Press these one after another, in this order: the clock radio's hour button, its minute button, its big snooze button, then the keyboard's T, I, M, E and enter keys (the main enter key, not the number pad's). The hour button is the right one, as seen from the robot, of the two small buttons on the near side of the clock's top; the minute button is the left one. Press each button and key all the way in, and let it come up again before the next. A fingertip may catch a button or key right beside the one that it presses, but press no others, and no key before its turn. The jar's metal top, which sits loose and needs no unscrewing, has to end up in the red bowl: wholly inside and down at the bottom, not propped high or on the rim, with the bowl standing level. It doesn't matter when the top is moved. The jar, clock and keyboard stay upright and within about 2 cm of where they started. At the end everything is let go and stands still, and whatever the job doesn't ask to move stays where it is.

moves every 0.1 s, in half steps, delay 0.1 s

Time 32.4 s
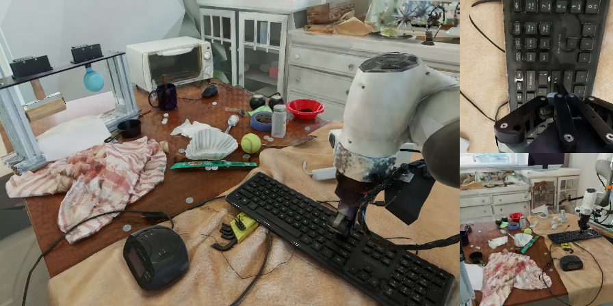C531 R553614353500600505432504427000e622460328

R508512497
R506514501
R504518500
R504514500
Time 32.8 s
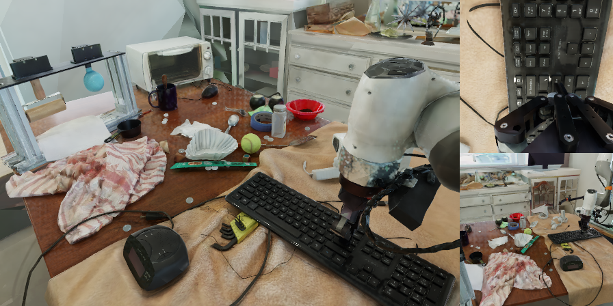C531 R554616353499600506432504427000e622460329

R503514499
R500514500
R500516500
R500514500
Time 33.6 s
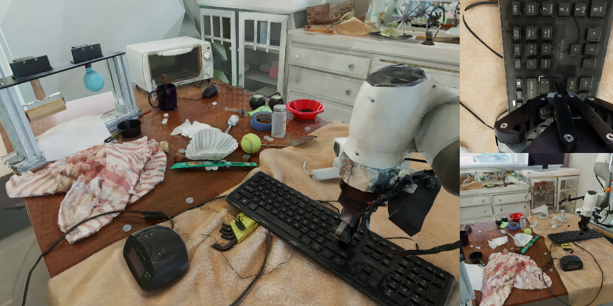C531 R554617353499600507432504427000e620461330

R503514499
R503514499
R503512499
R503494499
R503474499
R504444502
R504416506
R506392543504502500500
R508378577510502503500
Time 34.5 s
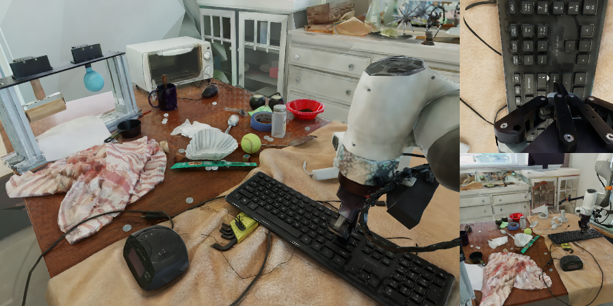C531 R552611354498600505431502428000e624459327

R511396616511506505540
R511420638511508505540
R512444650510508507540
R508460655510508507540
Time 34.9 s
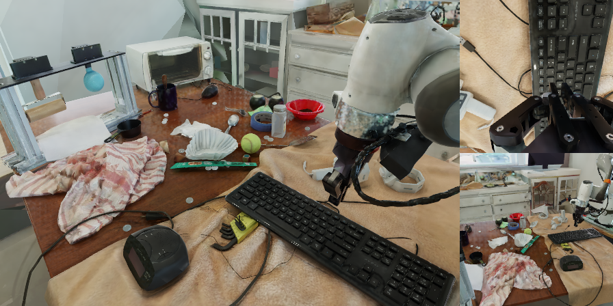C531 R551599370494599511428503431018e632457324

R502466654511508505540
R494470657510506507540
R488474659510506507533
R487476662512506508523
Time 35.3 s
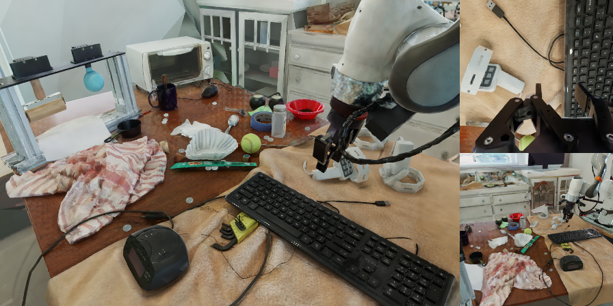C531 R552593396490598517424503436061e631458329

R485476661512506508514
R485476661512506508500
R484476663512506508500
R482476662511506510500
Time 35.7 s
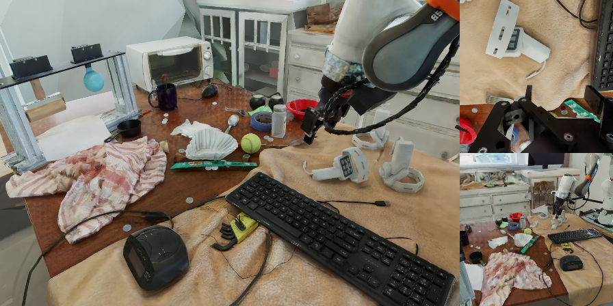C531 R551589416487597522421503439075e628460336

R481478664511506510500
R480480663510506511500
R480486663510506511500
R479492665510508511500
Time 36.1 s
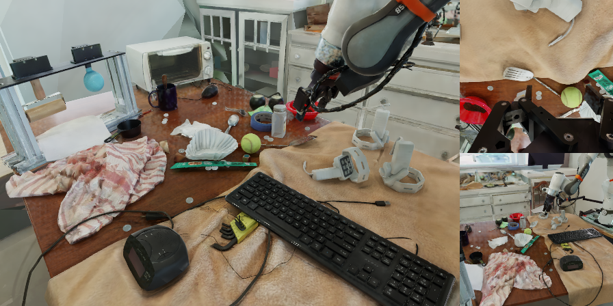C531 R550585443483594529418503443075e624466347

R478502667510508511500
R475508668510508511500
R476512657510506511500
R477512646508506511500
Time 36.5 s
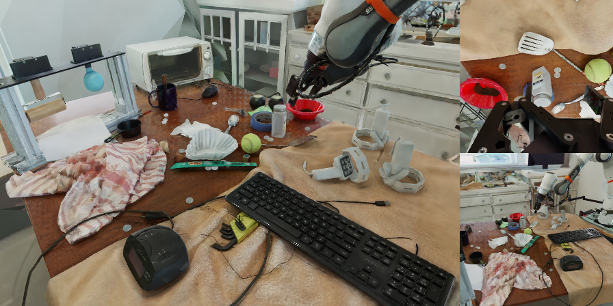C531 R549585466480592535415502448075e620473358

R478510620506504510500
R478506601507502508500
R478502574504500506500
R479498554
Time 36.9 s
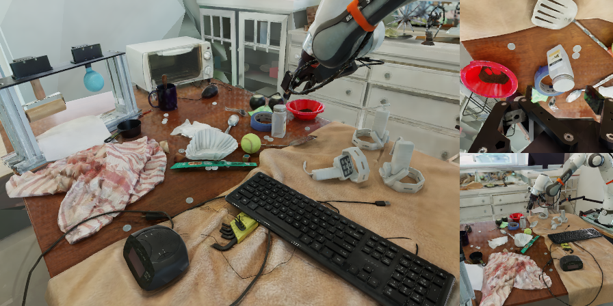C531 R548587482479590539413501450075e617481366

R482496533
R488494516
R491494505
R494492499
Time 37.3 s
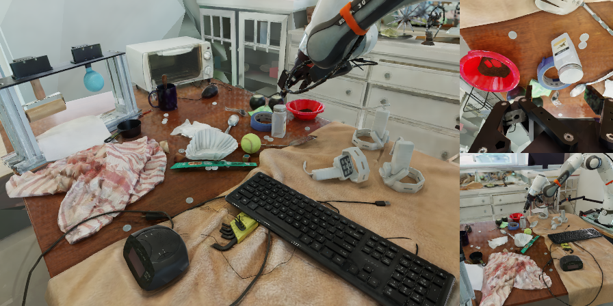C531 R547588486478589540413501451075e616485369

R495492497
R495494496
R497496496
R499496497
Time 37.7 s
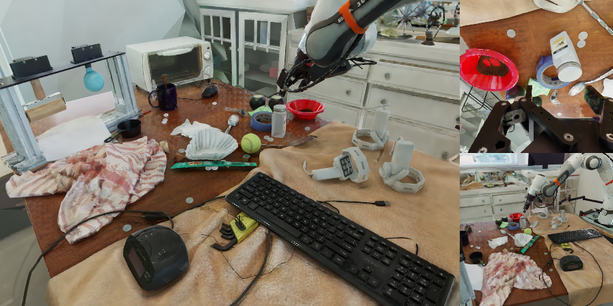C531 R546587486477589539413500450075e616485369

hold
hold
hold
hold
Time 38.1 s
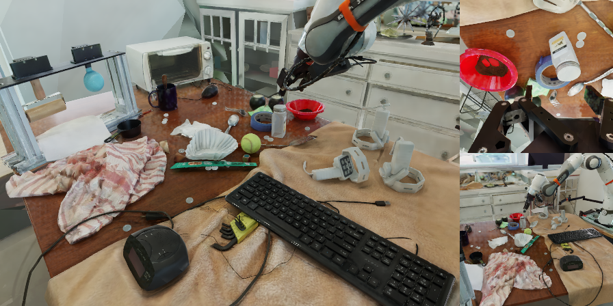C531 R546587486477589538414499450075e616485370

hold
R481512498500500500496
R462526500
R451544501
R445558505
R458562509
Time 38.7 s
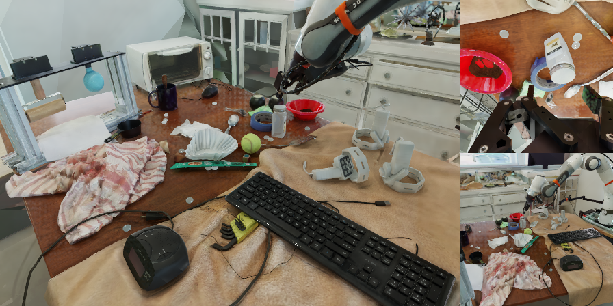C531 R542590485476590537414499448071e615487370

R472558513
R486544515504504500500
R492532516506506501500
R492520516508506502500
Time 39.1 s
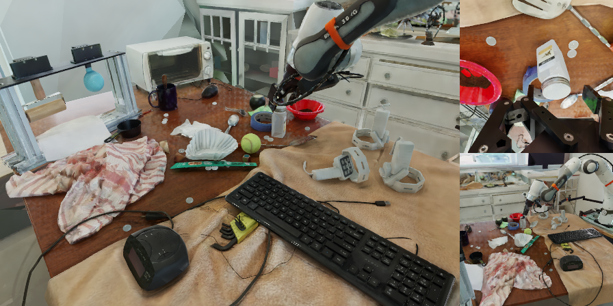C531 R539599484477591535415498448071e612492373

R493512514508504502500
R492506512508504502495
R492502512508504502495
R492500512506504501500
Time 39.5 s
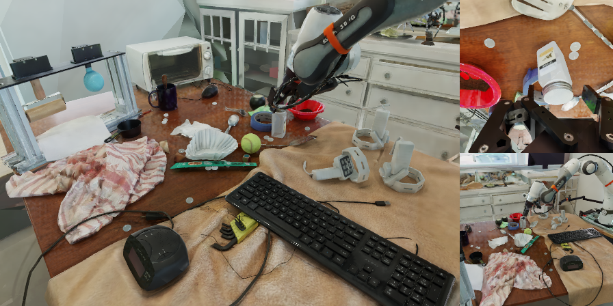C531 R539601485477591535414498448066e611494374

R495500511506504501500
R495500511506504501500
R494502508506504501500
R496502505
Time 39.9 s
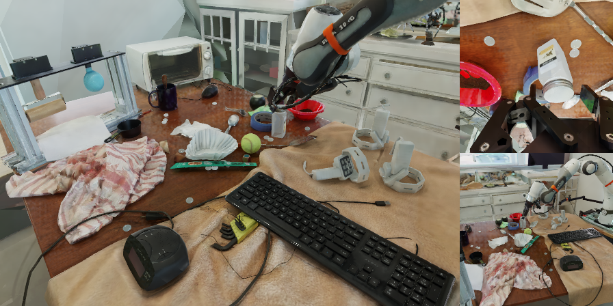C531 R538600486476590537414498449066e611494374

R498502504
hold
R504498502
R504498502501500498460
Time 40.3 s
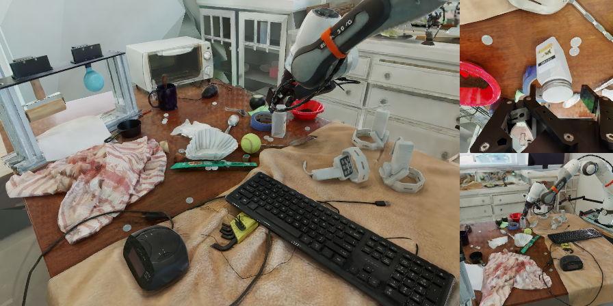C531 R538601486477589539413499450066e610495373

R503500499501498498460
R501500498501498498460
R501500498500500500460
R501500498500500500460
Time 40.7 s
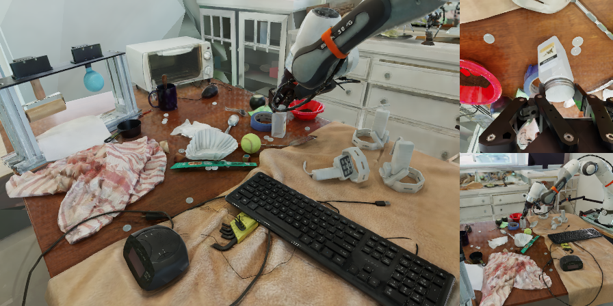C531 R538601486477589539414500450043e610495373

R501500498500500500460
R501500498500500500460
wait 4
R501496498
R501490498
R501480498
R501468498
R502444496
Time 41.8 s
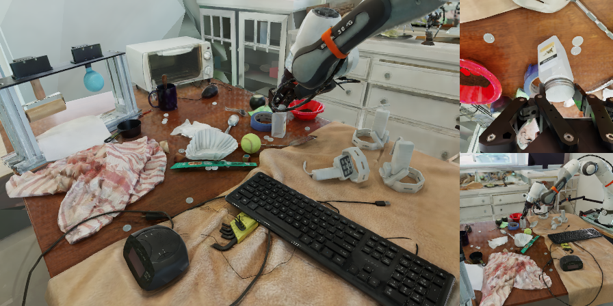C531 R538600487477589539414500450043e610494373

R502422496
R503434493
R508456488495500497490
R508478484493500497490
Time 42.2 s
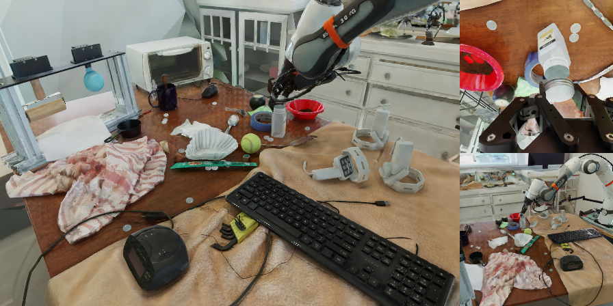C531 R537591488476588541413500450043e611492372

R508494484493500497490
R508498484493500497490
R508498484493500497490
R506494487
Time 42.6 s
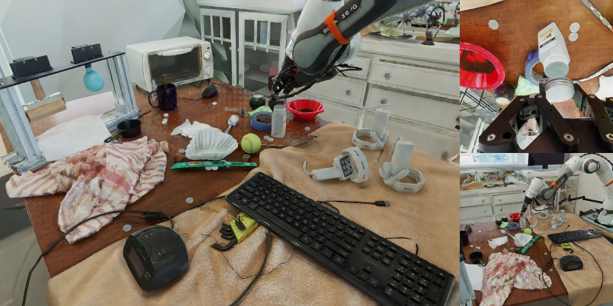C531 R538591488477589540413500450043e611491371

R503492490
R502494492
R499498493
R500502496
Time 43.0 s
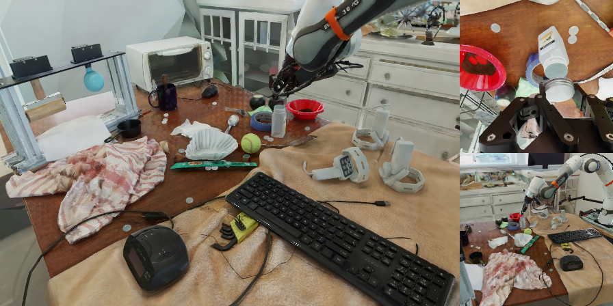C531 R538590487478589539413500450043e611490371

R499504497
hold
hold
hold
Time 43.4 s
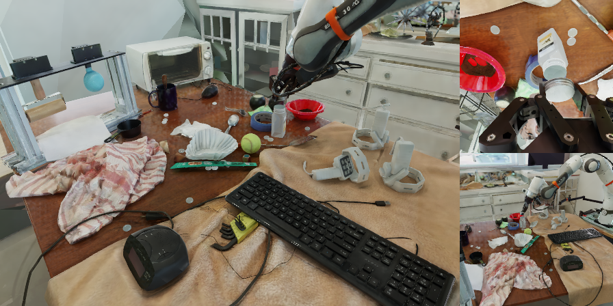C531 R538590486478590538413500450043e612490371

hold
R510494516
R522492533502504501490
R543488558502506501490
R558486579502508501490
R572490601500510500490
R577496617500510500490
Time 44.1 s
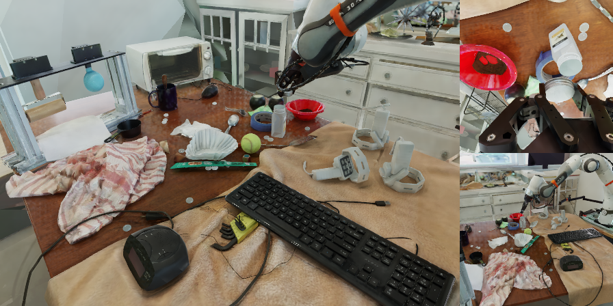C531 R546587493479589539411499454043e614491373

R576510628500512500490
R575522631502512501490
R562536621503510499490
R549544610503508499490
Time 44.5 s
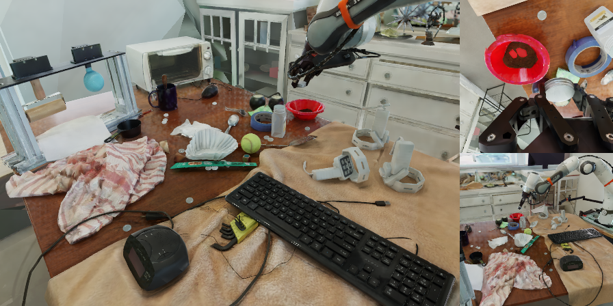C531 R559587506482590540408499461043e618496378

R534546592503506499490
R523544577
R513538562
R510530549503500499490
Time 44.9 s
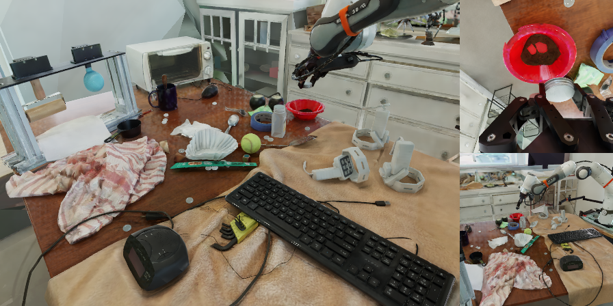C531 R566592518484590541406499465043e619506384

R504522537
R500516527
R500512522
R500510518
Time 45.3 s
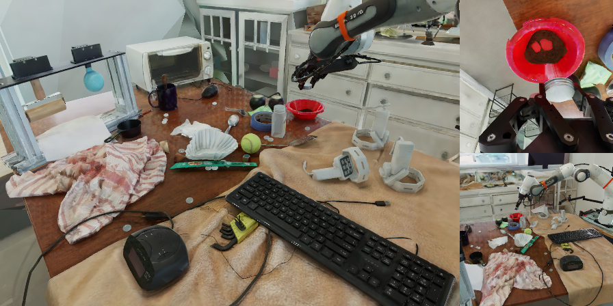C531 R566594520484590541406499465043e619510386

R501510516
R501512516
R502510514
R501506512
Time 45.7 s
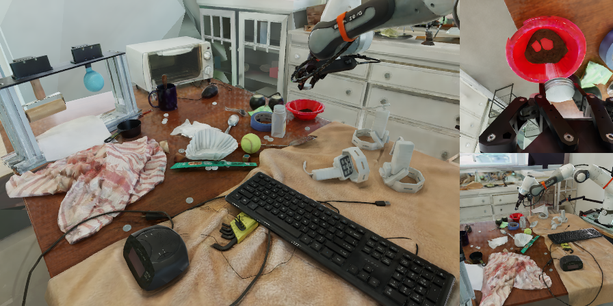C531 R567594521484590541406499465043e619512386

R500502509
R498498504
R498496499
R499496497
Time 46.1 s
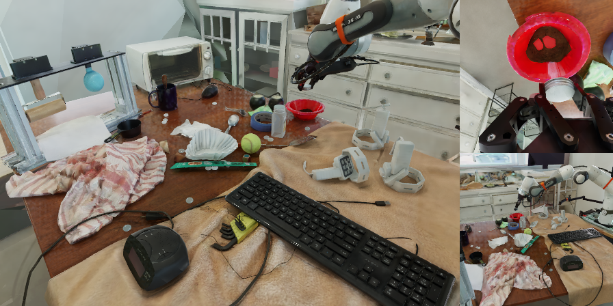C531 R567595523484589542407500464043e618514387

R500498496
R500500496
R500500496
R500500496
R500500496
hold
hold
hold
R502500496
R502500496
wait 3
R501496498
R501496498
R505522509502502501490
R506548520
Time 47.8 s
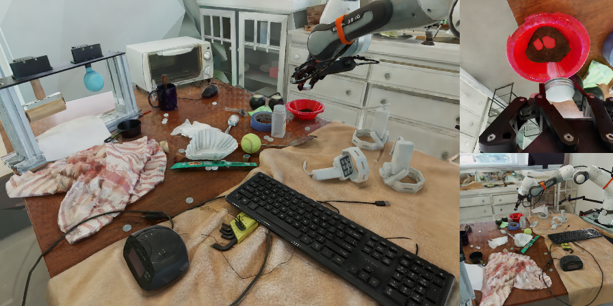C531 R567595522484590542407500464043e618514387

R507576523504502502490
R502594528505502503490
R499590530509500504490
R495578533511500505490
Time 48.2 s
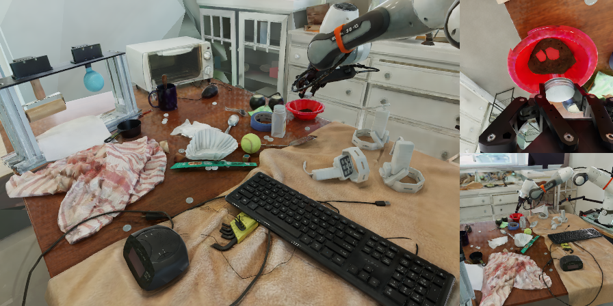C531 R568606521486591540406500465043e618519388

R496564531511500505490
R496550531510500507490
R497534530510500507490
R498528528510500507490
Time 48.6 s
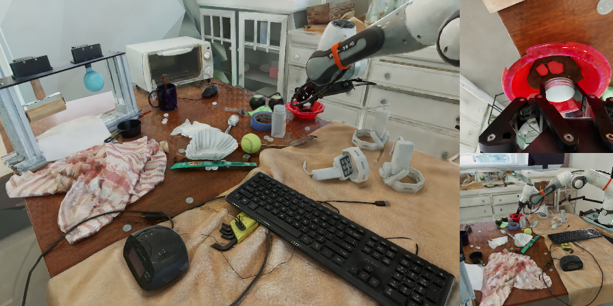C531 R568614522485590541406500465043e618524389

R496524527509500504490
R495524524509500504490
R495522524509500504490
R495524524509500504490
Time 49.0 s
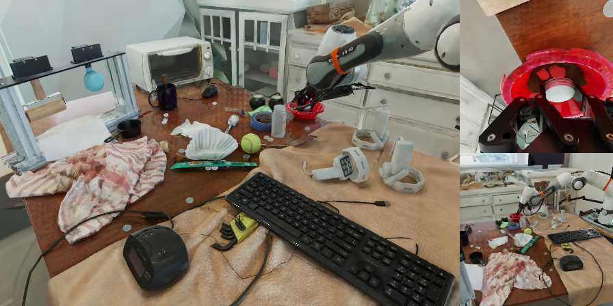C531 R568617522485590542406500465043e618527389

R496524522509500504490
R496522522509500504490
R496520522509500504490
R496516522508500506490
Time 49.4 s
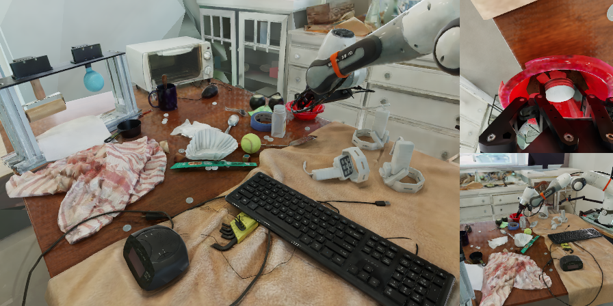C531 R568620522485589542406500465043e617528389

R496512522506500505490
R496508522506500505490
R498506523507500503490
R498508523507500503490
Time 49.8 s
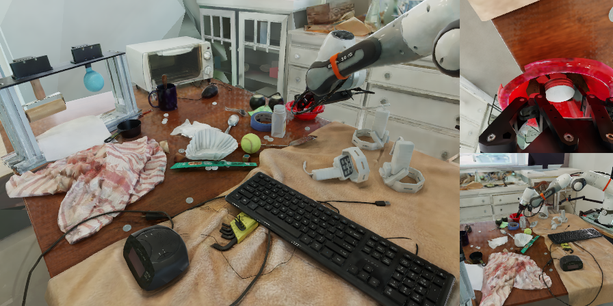C531 R568620522485589542406500465043e617529390

R499508521507500503490
R497506521507500503490
R496500518506500505490
R496494513
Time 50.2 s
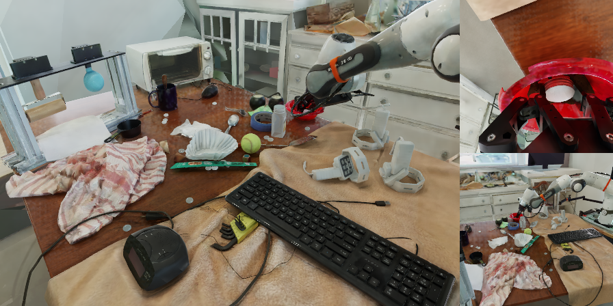C531 R569622524484588544406500466043e618531390

R495494506
R496494503
R496494500
R496496498
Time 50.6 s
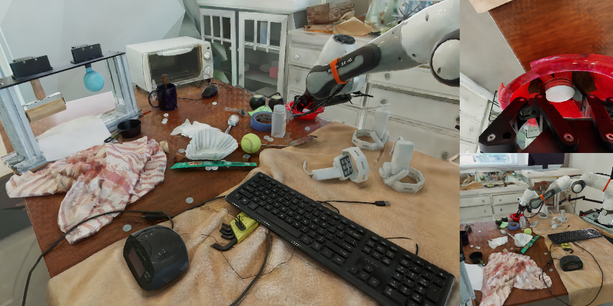C531 R568621525483587545406499466043e618533390

hold
hold
hold
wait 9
R504500497499500497514
